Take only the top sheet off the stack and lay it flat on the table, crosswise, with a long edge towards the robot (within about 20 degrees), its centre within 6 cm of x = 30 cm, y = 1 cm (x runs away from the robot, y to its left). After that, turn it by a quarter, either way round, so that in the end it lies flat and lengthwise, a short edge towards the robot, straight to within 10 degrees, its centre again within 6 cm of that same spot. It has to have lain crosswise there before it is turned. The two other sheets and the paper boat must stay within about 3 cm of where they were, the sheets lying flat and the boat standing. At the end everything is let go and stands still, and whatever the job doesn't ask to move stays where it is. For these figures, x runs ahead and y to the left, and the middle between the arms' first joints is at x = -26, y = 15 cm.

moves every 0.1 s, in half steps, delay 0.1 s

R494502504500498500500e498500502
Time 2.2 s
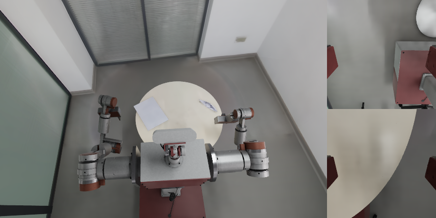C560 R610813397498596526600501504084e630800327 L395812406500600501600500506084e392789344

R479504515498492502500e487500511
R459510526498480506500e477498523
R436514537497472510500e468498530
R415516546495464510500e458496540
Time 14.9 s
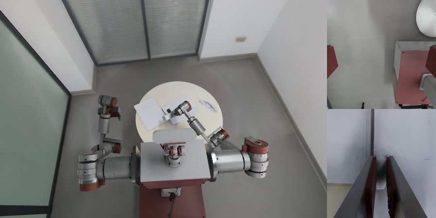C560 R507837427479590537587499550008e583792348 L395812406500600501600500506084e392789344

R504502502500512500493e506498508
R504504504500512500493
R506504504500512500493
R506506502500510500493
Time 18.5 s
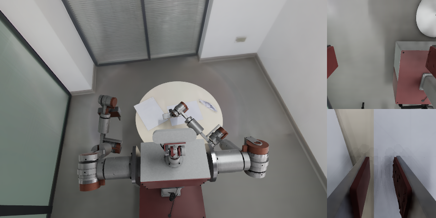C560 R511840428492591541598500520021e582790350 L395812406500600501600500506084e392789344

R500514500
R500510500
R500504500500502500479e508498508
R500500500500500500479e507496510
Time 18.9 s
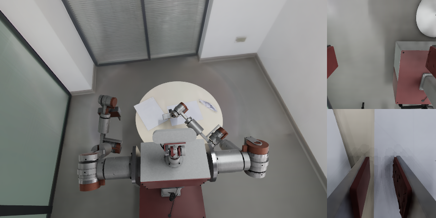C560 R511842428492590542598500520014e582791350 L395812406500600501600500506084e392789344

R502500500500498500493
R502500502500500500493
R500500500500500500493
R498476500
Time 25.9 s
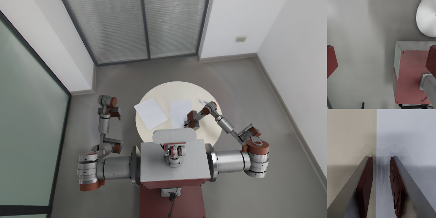C560 R542841401457590498494499600018e636789351 L395812406500600501600500506084e392789344

hold
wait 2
R500464500
R500426500
R500414502500500500540
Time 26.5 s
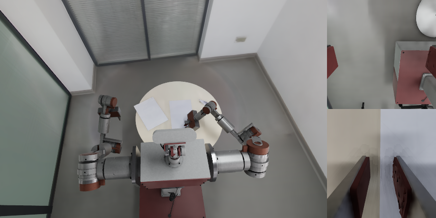C560 R542837400457590497494500600021e636787353 L395812406500600501600500506084e392789344

R500416502500500500540
R500416502500500500540
R500416502500500500524
R500452502500500500509
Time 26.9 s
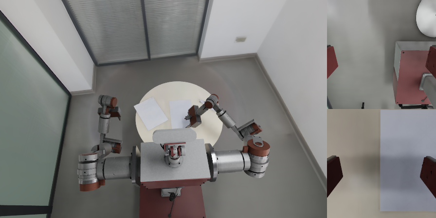C560 R543818401458591497495501600078e636783360 L395812406500600501600500506084e392789344

R502490502
hold
hold
hold
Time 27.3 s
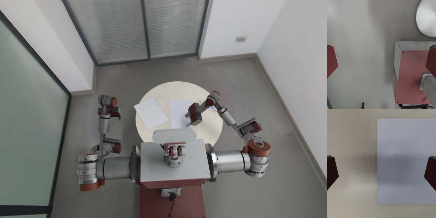C560 R543813402457590499495499600083e635781362 L395812406500600501600500506084e392789344

hold
hold
hold
hold
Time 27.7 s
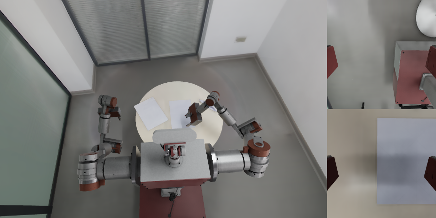C560 R543813402457590498495499600083e635781362 L395812406500600501600500506084e392789344

hold
hold
hold
hold
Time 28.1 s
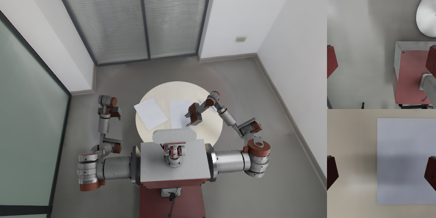C560 R543813402457590498495499600083e635781362 L395812406500600501600500506084e392789344

hold
hold
hold
hold
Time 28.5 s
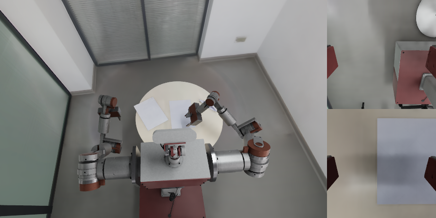C560 R543813402457590498495499600083e635781362 L395812406500600501600500506084e392789344

done
